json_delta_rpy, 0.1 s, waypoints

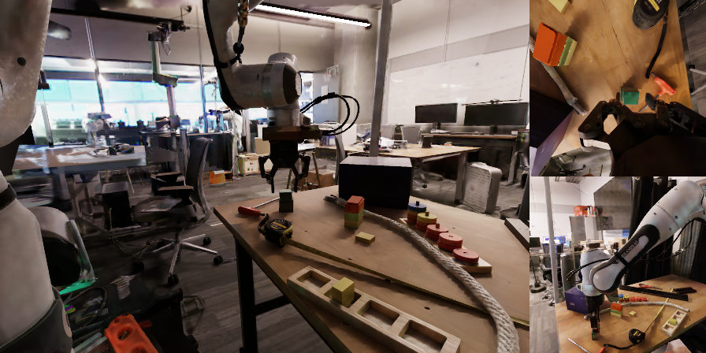R 562 203 67, -1 1 -100, -77 63 1, 55. Camera 71 -308 258, 62 75 -21, 77 -64 -3

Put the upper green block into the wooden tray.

{"arm": {"position": {"x": 3.7, "y": 1.4, "z": -5.7}, "rotation": {"roll": -0.4, "pitch": -0.2, "yaw": 0.6}, "grip": 0.66}}
